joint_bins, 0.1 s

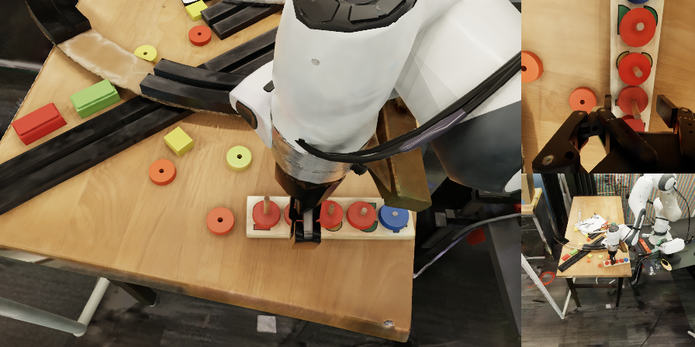R joints 16 19 5 -137 -5 157 25, 472 179 29, 0 0 -100, 1 100 0, 53. Camera 519 388 544, 0 -46 -89, -100 -1 0

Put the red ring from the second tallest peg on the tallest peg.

128 128 128 128 128 128 128 61
